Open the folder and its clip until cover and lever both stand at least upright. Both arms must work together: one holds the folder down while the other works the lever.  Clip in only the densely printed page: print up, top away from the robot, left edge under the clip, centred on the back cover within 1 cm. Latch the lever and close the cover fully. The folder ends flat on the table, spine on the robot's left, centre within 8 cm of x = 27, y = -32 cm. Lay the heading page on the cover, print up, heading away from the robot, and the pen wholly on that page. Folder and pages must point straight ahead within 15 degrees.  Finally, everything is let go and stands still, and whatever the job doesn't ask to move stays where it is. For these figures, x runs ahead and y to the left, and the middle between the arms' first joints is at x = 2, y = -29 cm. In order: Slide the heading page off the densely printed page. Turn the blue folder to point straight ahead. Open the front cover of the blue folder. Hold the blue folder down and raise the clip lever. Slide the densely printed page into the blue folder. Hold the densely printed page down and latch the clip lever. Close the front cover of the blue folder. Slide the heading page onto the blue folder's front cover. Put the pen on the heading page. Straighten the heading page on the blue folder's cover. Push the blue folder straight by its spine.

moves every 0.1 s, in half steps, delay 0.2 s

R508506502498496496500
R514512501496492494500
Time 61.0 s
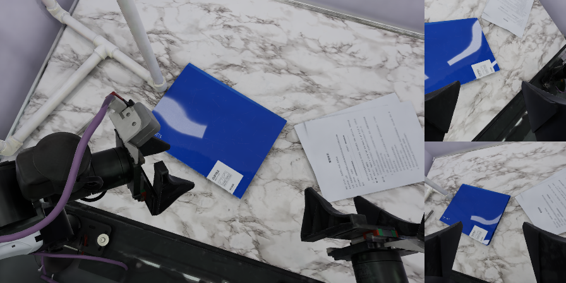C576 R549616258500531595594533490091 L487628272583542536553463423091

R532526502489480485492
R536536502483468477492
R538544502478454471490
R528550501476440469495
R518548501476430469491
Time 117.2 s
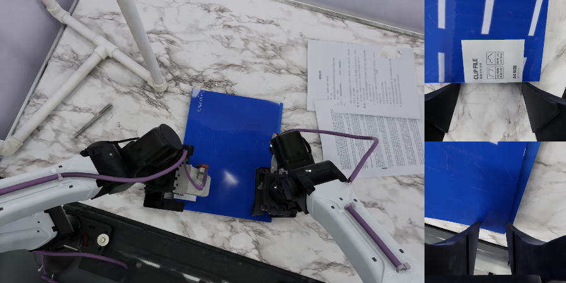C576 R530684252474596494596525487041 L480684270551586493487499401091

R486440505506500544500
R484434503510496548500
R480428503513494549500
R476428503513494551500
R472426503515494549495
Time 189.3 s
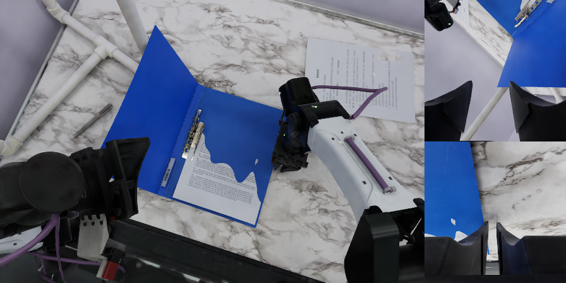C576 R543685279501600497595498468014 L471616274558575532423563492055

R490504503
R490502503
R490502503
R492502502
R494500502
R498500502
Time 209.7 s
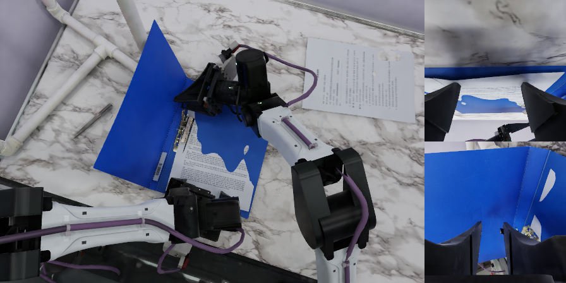C576 R481672319412538528537592489034 L494687263507599515405502531089

R493500476494498502500 L472558471481502511500
R493500476494498502500 L472558471481502511500
R493500476494498500500 L472558471481502511500
R493502478492498500500 L472558471481502511500
R495506482492498500500 L472558471481502511500
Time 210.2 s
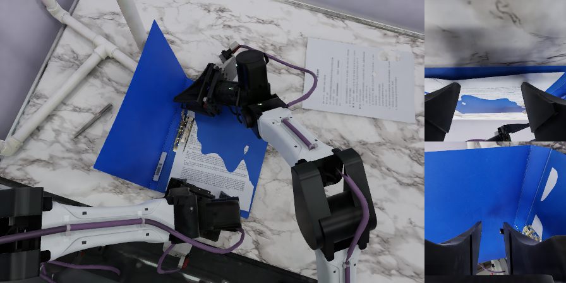C576 R481671318412537529536593490034 L494687263507599515405502531089

R497510486492498500500 L472558471481502511500
R497510488494498500500 L472558471481502511500
R499512490 L472558471481502511500
R499512490 L472558471481502511500
R500512492 L472558471481502511500
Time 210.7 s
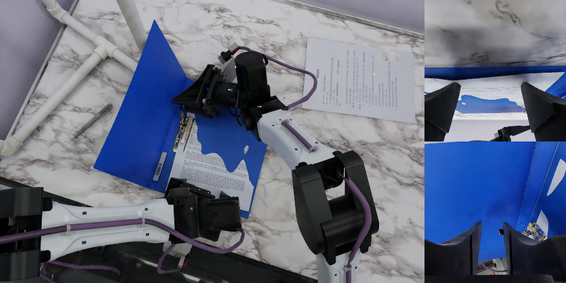C576 R480671317412537529535593488034 L494687263507599515405502531089

R500512492 L472558471481502511500
R500512492 L472558471481502511500
R500512492 L472558471481502511500
R500510492 L472558471481502511500
R500510492 L472558471481502511500
R500510492 L472558471481502511500
R500510494 L472558471481502511500
R500510494 L472558471481502511500
R500510494 L472558471481502511500
R500510496 L472558471481502511500
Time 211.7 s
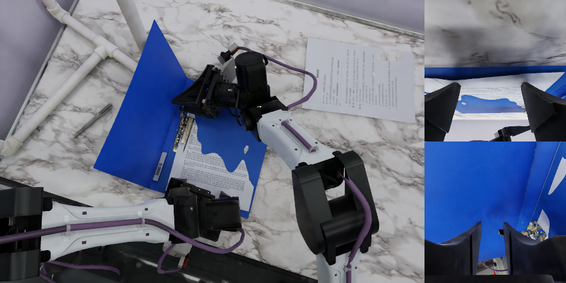C576 R480670317411537528535593488034 L494687263507599515405502531089

R500510496 L472558471481502511500
R502510496 L472558471481502511500
R502510498 L472558471481502511500
R502510498 L472558471481502511500
R502508500 L472558471481502511500
R502508500 L472558471481502511500
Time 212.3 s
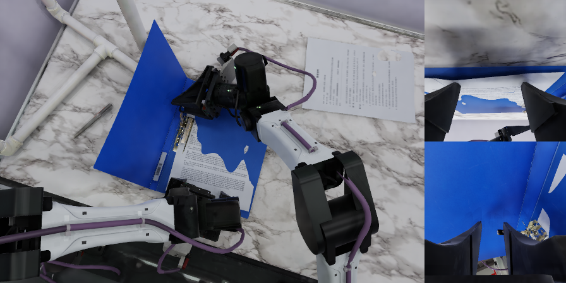C576 R480671316411537527535593488034 L494687263507599515405502531089

R500506498 L472558471481502511500
R498504496 L472558471481502511500
R496502492 L472558471481502511500
R491498488500498498500 L472558471481502511500
R487492485 L472558471481502511500
R485486481 L472558471481502511500
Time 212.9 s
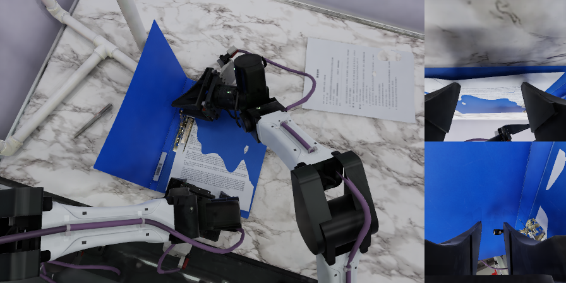C576 R480672315411538526535592486034 L494687263507599515405502531089

R485486477 L472558471481502511500
R485482477 L472558471481502511500
R487482485 L472558471481502511500
R487482487 L472558471481502511500
R487484487 L472558471481502511500
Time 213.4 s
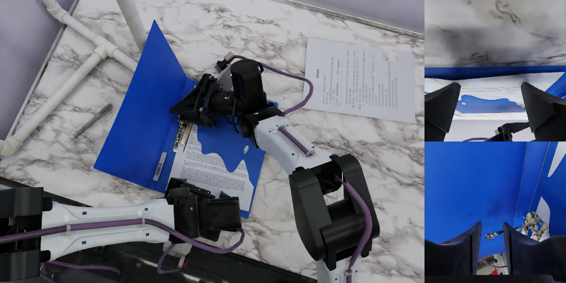C576 R478672311411539525537592486034 L494687263507599515405502531089

R487484489 L472558471481502511500
R489484489 L472558471481502511500
R489484491 L472558471481502511500
R490482495 L472558471481502511500
R492482498 L472558471481502511500
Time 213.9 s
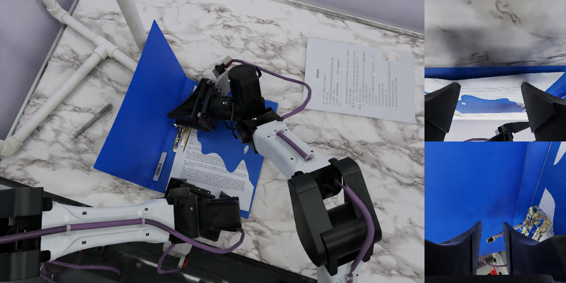C576 R477673308411539525537592486034 L494687263507599515405502531089

R494482502 L472558471481502511500
R496482504 L472558471481502511500
R496482506 L472558471481502511500
R496482506 L472558471481502511500
R498484508 L472558471481502511500
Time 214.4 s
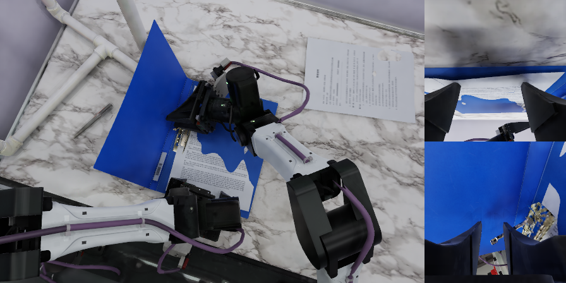C576 R476672307411539524537592486034 L494687263507599515405502531089

R500488508 L472558471481502511500
R503494510 L472558471481502511500
R505498510 L472558471481502511500
R505498510 L472558471481502511500
R504498508 L472558471481502511500
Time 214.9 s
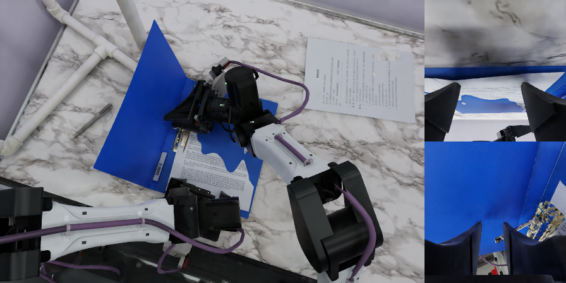C576 R476671307411538524536592487034 L494687263507599515405502531089

R504500508 L472558471481502511500
R504500506 L472558471481502511500
R502500504 L472558471481502511500
R502500504 L472558471481502511500
R502502504 L472558471481502511500
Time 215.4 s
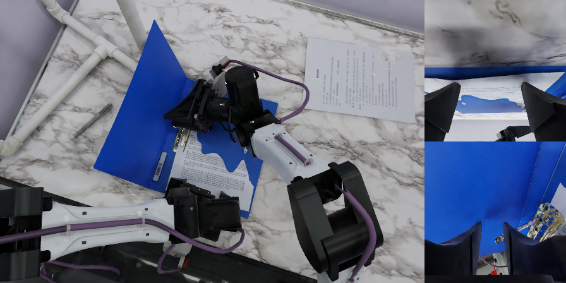C576 R476670307411538526536593488034 L494687263507599515405502531089

R502502502 L472558471481502511500
R502502502 L472558471481502511500
R502502502 L472558471481502511500
L472558471481502511500
L472558471481502511500
L472558471481502511500
R502502498 L472558471481502511500
R500504494 L472558471481502511500
R497506486 L472558471481502511500
R495510478498500496500 L472558471481502511500
R492514470498500494500 L472558471481502511500
R488518465496498494500 L472558471481502511500
R486524459494496492500 L472558471481502511500
R482528457493496490500 L472558471481502511500
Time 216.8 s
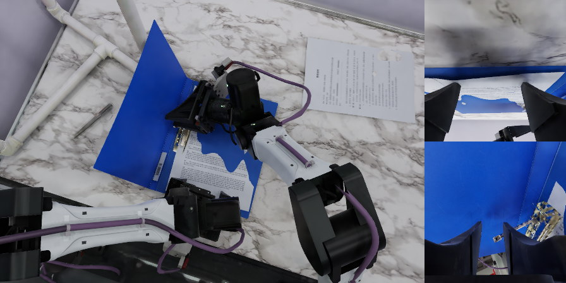C576 R477671306412539528537592488034 L494687263507599515405502531089

R484534457493494488500 L472558471481502511500
R484538455491494484500 L472558471481502511500
R488544457491494484500 L472558471481502511500
R490550456491494482500 L472558471481502511500
R496556458491494482500 L472558471481502511500
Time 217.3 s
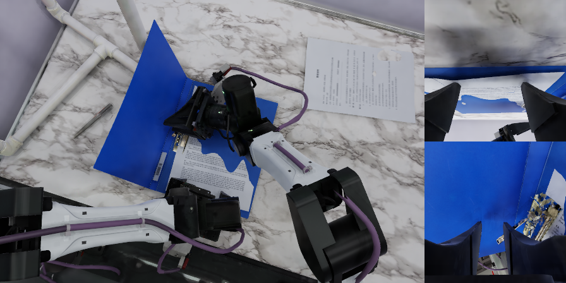C576 R475673304414542528540591487034 L494687263507599515405502531089

R498558462491494484500 L472558471481502511500
R500554466491494486500 L472558471481502511500
R502554468491494488500 L472558471481502511500
R504556470491494488500 L472558471481502511500
R504562470491494490500 L472558471481502511500
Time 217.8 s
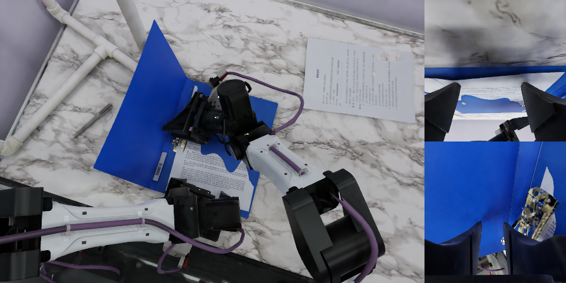C576 R474675301415546528543589486034 L494687263507599515405502531089

R505560472491496490500 L472558471481502511500
R505562472491496490500 L472558471481502511500
R505566474493496490500 L472558471481502511500
R505562476493496490500 L472558471481502511500
R505560478493496490500 L472558471481502511500
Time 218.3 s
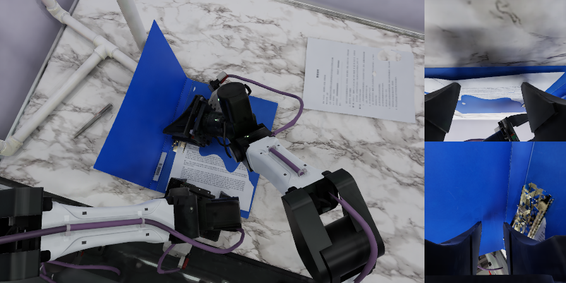C576 R475677300416546527544589486034 L494687263507599515405502531089

R503558480493496490500 L472558471481502511500
R503558480493496490500 L472558471481502511500
R503558480493496490500 L472558471481502511500
R503558480493496490500 L472558471481502511500
R503556482494496492500 L472558471481502511500
R503546484494498492500 L472558471481502511500
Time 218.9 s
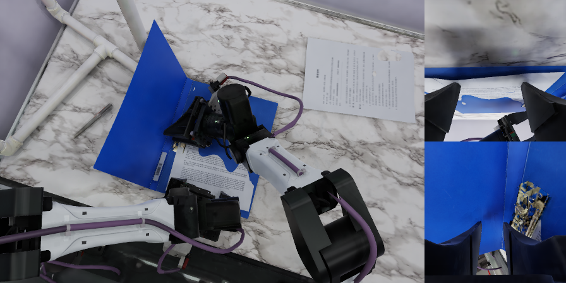C576 R475679299416547526545588486034 L494687263507599515405502531089

R505538486492500492500 L472558471481502511500
R509536487490502493500 L472558471481502511500
R509536487490502493500 L472558471481502511500
R509536489490502493500 L472558471481502511500
R509530489487502491500 L472558471481502511500
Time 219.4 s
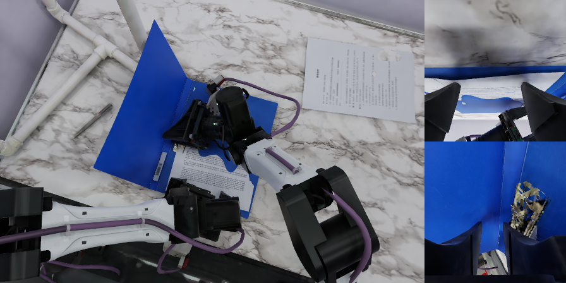C576 R474680298415545525544589489034 L494687263507599515405502531089

R510522491487502491500 L472558471481502511500
R508506494487502489500 L472558471481502511500
R508488496487502487500 L472558471481502511500
R514472493487502485500 L472556471481502511500
R520458493489504485500 L471554473481500511500
R535446488491504486500 L467540478481500511500
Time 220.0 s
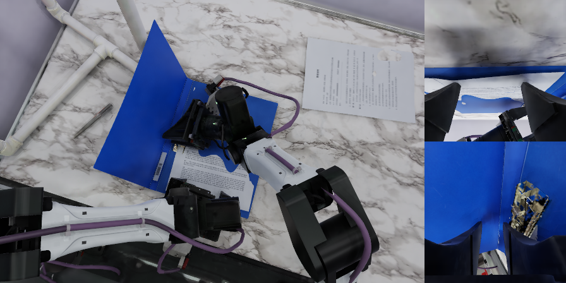C576 R474680298415548523546588488033 L494687263507599515405502531089

R548434490493506488500 L465526484481498511500
R563428481496504494500 L459504490481496511500
R571418474 L454482498481492511500
R569406482506502506500 L450460505483492511500
R564396493513500509500 L448438509487492513500
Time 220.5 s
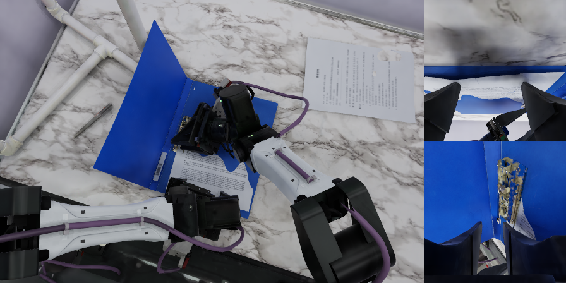C576 R482680291422559519556580479033 L494686264507599512404504529089

R544402502515500511500 L462412508490496509500
R528414503513498511500 L476396505494498504500
R514426505513498511500 L478408501494500504500
R504434508511498511500 L472410499494498504500
R503434512513498511500 L468412500494496504500
